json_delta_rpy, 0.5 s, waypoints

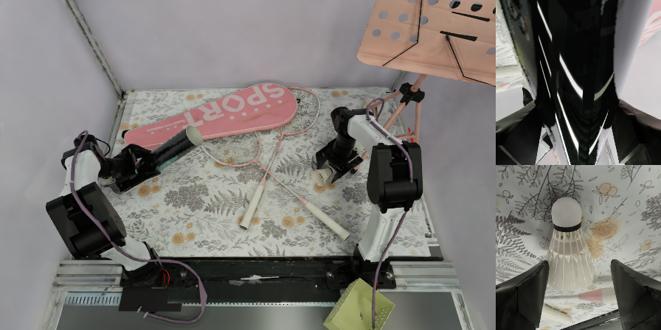R 329 -244 49, -3 -1 -100, -79 -61 3, 63. L 312 330 136, 42 -47 -77, 90 35 27, 66. Camera -175 -1 955, 51 3 -86, 1 -100 -3

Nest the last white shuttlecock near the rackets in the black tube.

{"right": {"position": {"x": 2.2, "y": 12.9, "z": -29.3}, "rotation": {"roll": 0.1, "pitch": -2.1, "yaw": -1.1}, "grip": 0.73}, "left": {"position": {"x": -0.2, "y": 0.5, "z": -0.6}, "rotation": {"roll": 0.0, "pitch": -0.2, "yaw": -0.1}, "grip": 0.29}}
